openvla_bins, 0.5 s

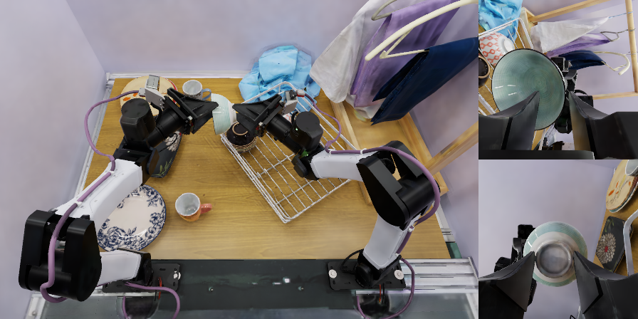R 0 -132 783, -74 -64 21, 1 30 95, 49. L -75 -132 739, 66 -62 42, 25 -35 -90, 39. Camera 853, 0 -49 -87

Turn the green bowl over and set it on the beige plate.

128 128 128 128 128 128 28 137 128 129 128 128 129 113
